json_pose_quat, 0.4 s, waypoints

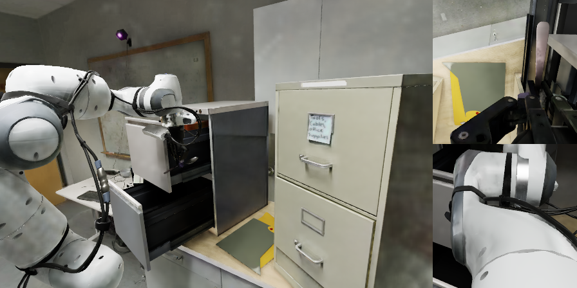R 449 58 477, 13 5 -99, 26 96 8, 6. Camera -184 -539 760, 81 53 -24, 54 -84 -5
{"arm": {"position": [0.449, 0.058, 0.477], "rotation": [0.060, 0.134, 0.989, 0.034], "gripper": 0.006}}

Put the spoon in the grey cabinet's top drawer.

{"arm": {"position": [0.395, 0.070, 0.472], "rotation": [0.067, 0.133, 0.989, 0.027], "gripper": 0.000}}
